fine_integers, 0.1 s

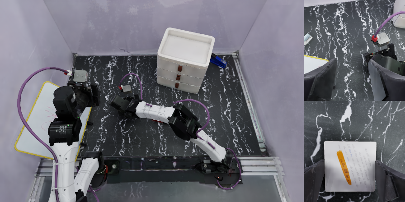R 327 166 20, 69 12 -71, 22 -98 4, 77. L 251 286 323, 94 -14 -31, -14 -99 -1, 54. Camera -178 32 975, 50 0 -87, -1 -100 -1
32658,16594,2016,-28468,-3363,-11757,7735,25105,28557,32295,24730,-1846,17937,5403

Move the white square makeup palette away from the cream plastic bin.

31758,18091,2115,-28105,-3828,-11684,6200,25105,28560,32278,24734,-1846,17933,5434
